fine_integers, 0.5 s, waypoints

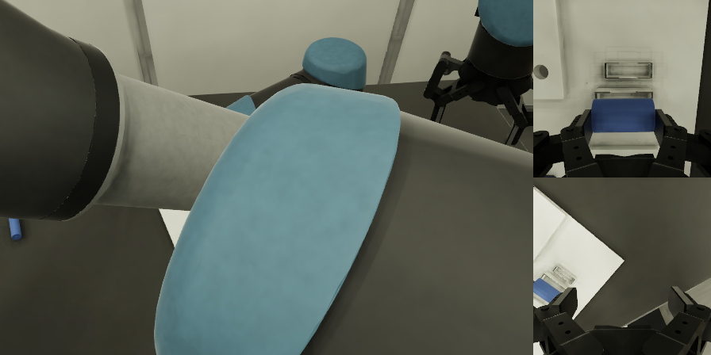R 331 -343 252, 0 1 -100, -57 -82 0, 85. L 365 -155 72, 0 -1 -100, -97 -26 0, 54. Camera -127 22 700, 68 -13 -72, -17 -98 1
33051,-34303,25235,-29938,9388,75,8484,36535,-15488,7214,24864,-19080,163,5443

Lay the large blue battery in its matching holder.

33043,-34325,25269,-29930,9430,55,8496,36410,-15467,6813,24803,-19195,102,4167
